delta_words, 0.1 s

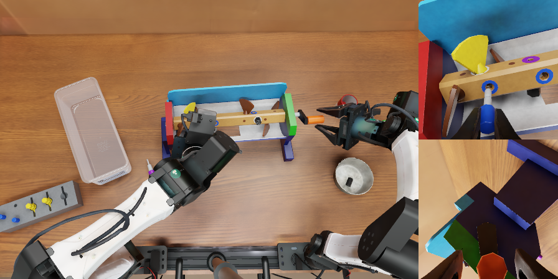R 295 719 313, -67 55 49, 6 71 -71, 45. L -33 702 263, -7 65 75, 98 20 -9, 11. Camera 917, 1 94 33, 100 -1 0

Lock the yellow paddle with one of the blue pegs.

R right 0 open 1 L right 1 away 1 tipaway 0 close 11
